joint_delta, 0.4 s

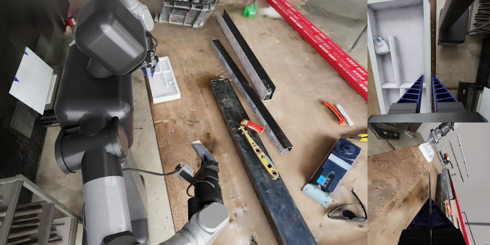R joints -17 -78 37 -105 25 -47 -80, 310 -135 95, 11 95 -31, 52 21 83, 4. L joints 7 132 -53 -117 -10 -27 54, 143 448 34, 2 -27 -96, -100 -6 0, 26. Camera 151 -557 871, 11 61 -79, 98 -18 0

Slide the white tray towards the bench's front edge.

R500500500500500500500496 L461411461643534324569501
